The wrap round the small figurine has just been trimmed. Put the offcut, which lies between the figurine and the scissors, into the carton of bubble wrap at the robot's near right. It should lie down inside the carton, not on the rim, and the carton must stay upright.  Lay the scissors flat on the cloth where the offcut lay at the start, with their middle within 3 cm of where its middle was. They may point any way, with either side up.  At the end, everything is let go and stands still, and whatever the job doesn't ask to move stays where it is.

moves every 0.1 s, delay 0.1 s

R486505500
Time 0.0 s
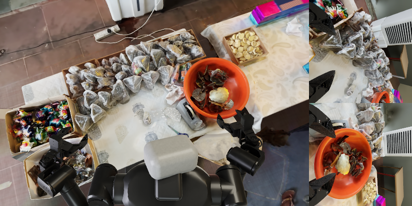C573 R594785329481558579597499524092e580777210 L400787303529559575593502462093e434767193

R473511500
R463514499
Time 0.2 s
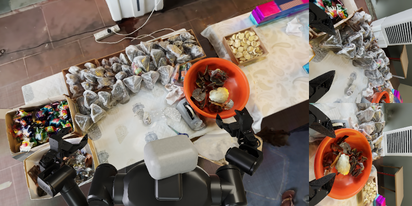C573 R590787330482558579597498524092e577776209 L400787303529559575593502462093e434767193

R463514498
R463514498e493493482
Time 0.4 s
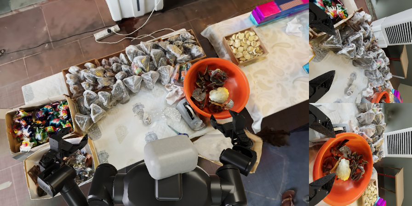C573 R583790329482558579597498523092e574776206 L400787303529559575593502462093e434767193

R462514498500499501486e498492482
R463515497499499500486
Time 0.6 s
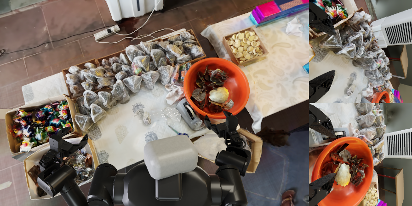C573 R576793329482558580597498523091e572775203 L400787303529559575593502462093e434767193

R463515498499499501488
R461514499500498501478
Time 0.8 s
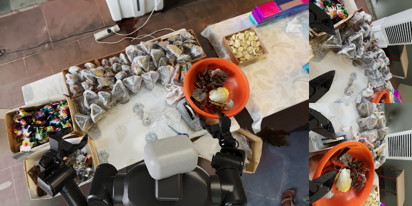C573 R569795329482558580597498524080e570774200 L400787303529559575593502462093e434767193

R462515498499497500483e505494489
R462516497499497500487e512495492
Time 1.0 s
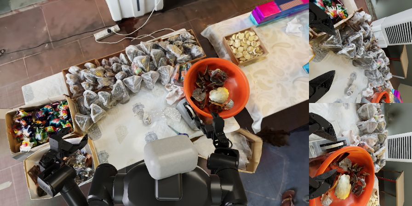C573 R562798329481558579597499525068e570773198 L400787303529559575593502462093e434767193

R464516497498495500479
R463518497497494500482
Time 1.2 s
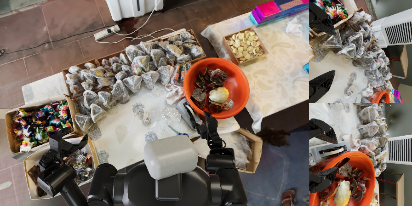C573 R554801328478559578596499527061e572772198 L400787303529559575593502462093e434767193

R465516500497494499487
R465517500495493498479e518508521
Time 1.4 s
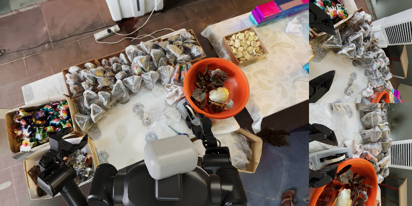C573 R548805328476560576595499531048e573773200 L400787303529559575593502462093e434767193

R466518501494493498482e519511528
R468516504494493497487
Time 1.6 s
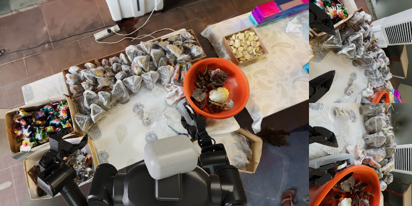C573 R541809328474564572593499535036e576775205 L400787303529559575593502462093e434767193

R469520505493494497488
R471521506492494497492
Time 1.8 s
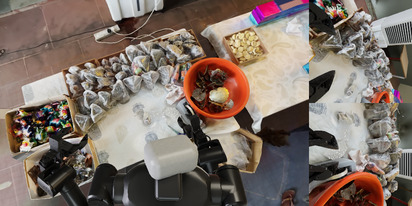C573 R535813328472569567592499540031e576777211 L400787303529559575593502462093e434767193

R473523506491495497494
R478525510492496497500
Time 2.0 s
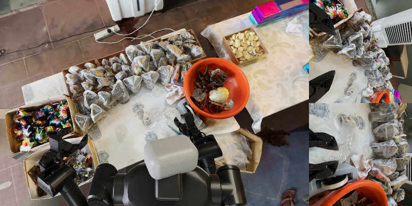C573 R530818328471574561590500543026e575779218 L400787303529559575593502462093e434767193

R484530511491496496500
R488530510491497495500e497504538
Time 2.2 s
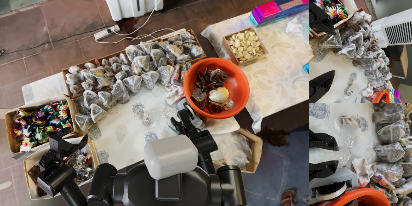C573 R527825330472579555589500545025e573781226 L400787303529559575593502462093e434767193

R491517508495498497500
R499513508496499498500
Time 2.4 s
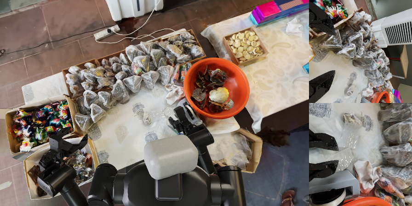C573 R524829332473582551589500546025e573781231 L400787303529559575593502462093e434767193

R503515506495499498500
R503515506496499498500
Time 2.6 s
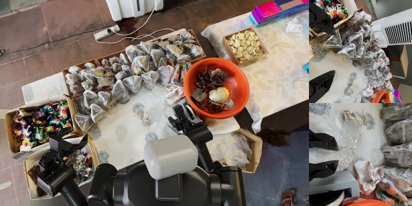C573 R525832333474584548588500547025e573781234 L400787303529559575593502462093e434767193

R503512506497500498500
R502510503497500499500
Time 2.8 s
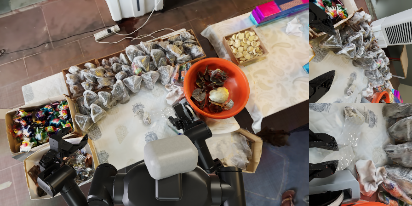C573 R526835334476585546588499547025e573781237 L400787303529559575593502462093e434767193

R500507503
R500506502498499499500
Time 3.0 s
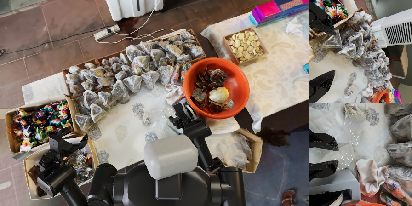C573 R526836334476586545588500547025e572781238 L400787303529559575593502462092e434767193

R501506502e505499509
R501505503499500499500
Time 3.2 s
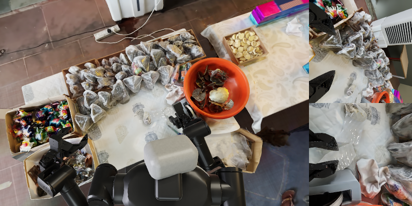C573 R526837335476587544588500548025e573781239 L400787303529559575593502462092e434767193

R504506503499500499500
R503505503498500499500
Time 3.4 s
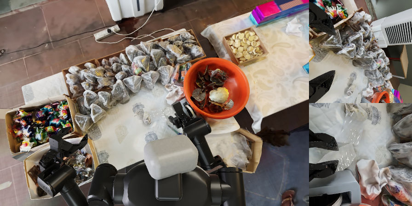C573 R526839335477587543588500548025e573781241 L400787303529559575593502462092e434767193

R501503502
hold
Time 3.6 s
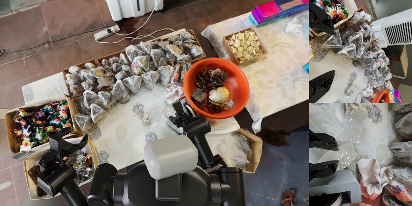C573 R527839336477588542588500548025e573781242 L400787303529559575593502462092e434767193

hold
hold
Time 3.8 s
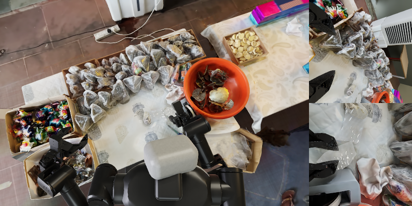C573 R527839336477588542588500548025e573781242 L400787303529559575593502462092e434767193

hold
R501502500
R503503500
R505504500
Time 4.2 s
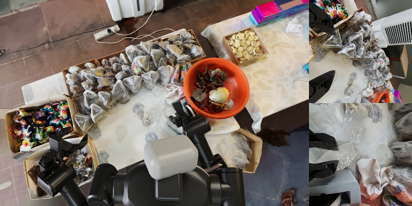C573 R527840336477588542588500548025e574781242 L400787303529559575593502462092e434767193

R507504500
R507505500
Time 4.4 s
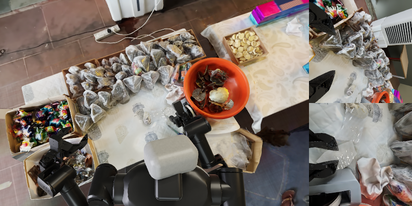C573 R528840336477588542588500548025e574780242 L400787303529559575593502462092e434767193

R507505501
R504506500
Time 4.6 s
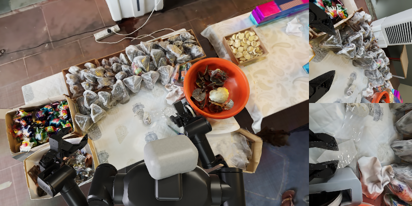C573 R529841336477588542588500548025e575780242 L400787303529559575593502462092e434767193

R503506500e509499500
R502507499e510499500
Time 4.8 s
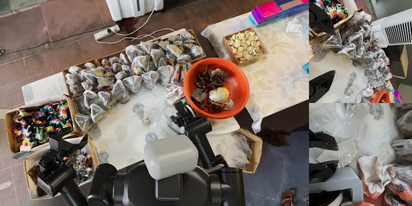C573 R528842336476588542588501548025e576780242 L400787303529559575593502462092e434767193

R505504501
R503504501
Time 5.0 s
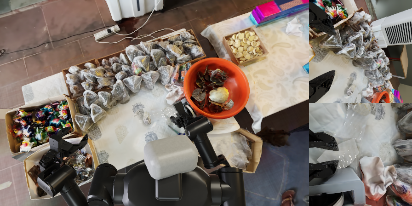C573 R529843336477588542588501548025e577780242 L400787303529559575593502462092e434767193

R502505501
R502507500
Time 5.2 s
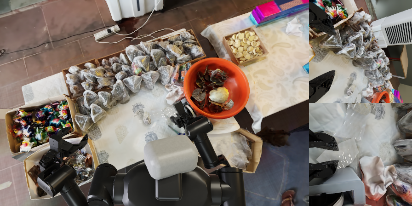C573 R529844336476587542588501548025e577780242 L400787303529559575593502462092e434767193

R500500500
R500500500500500500500
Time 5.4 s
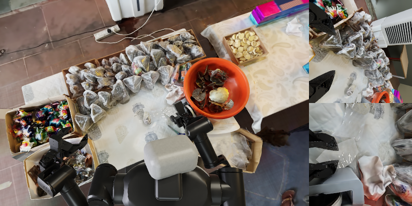C573 R529844337476587543588500548025e577780242 L400787303529559575593502462092e434767193

hold
hold
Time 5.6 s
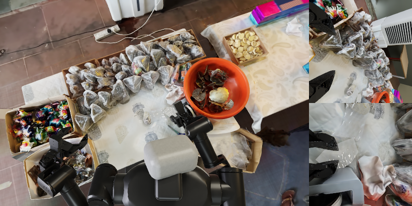C573 R528844337476587543588500548025e577780242 L400787303529559575593502462092e434767193

R501502499
R501502499
